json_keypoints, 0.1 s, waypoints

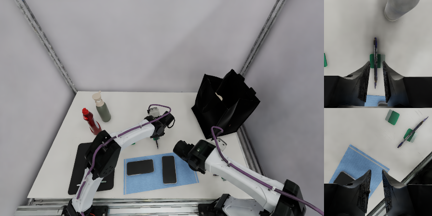R 189 -223 134, 41 -48 -78, -76 -65 0, 24. L 393 -3 41, 56 14 -82, 24 -97 1, 23. Camera -49 -19 842, 62 -3 -79, -2 -100 2
{"right": {"points": [140.2, -165.7, 227.6, 205.7, -208.5, 134.0, 171.9, -237.1, 133.8]}, "left": {"points": [326.2, -19.7, 139.3, 398.6, -24.5, 41.3, 388.1, 17.7, 41.1]}}

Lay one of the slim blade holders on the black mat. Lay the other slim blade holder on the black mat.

{"right": {"points": [145.4, -208.4, 211.6, 198.6, -270.8, 121.2, 158.6, -290.4, 122.2]}, "left": {"points": [325.9, -18.9, 139.6, 398.4, -24.3, 41.5, 387.7, 18.7, 41.3]}}
